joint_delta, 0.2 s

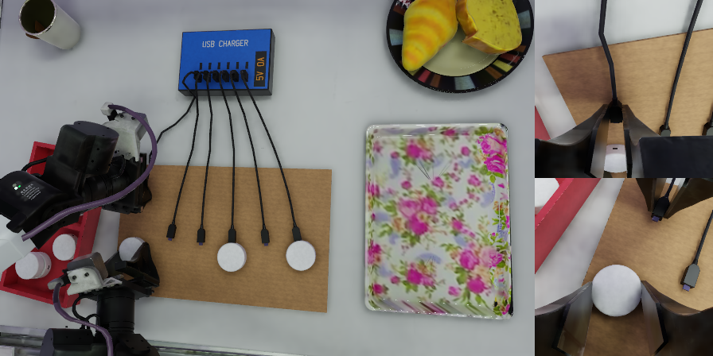R joints 77 131 81 10 54 33, 240 175 24, 88 25 -39, 29 -96 3, 49. L joints -25 109 75 -40 -4 -15, 346 152 32, 27 -5 -96, -16 -99 0, 12. Camera 300 -206 705, 11 19 -98, 2 -98 -19

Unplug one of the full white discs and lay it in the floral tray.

R489499499504505498488 L495500485465510497488
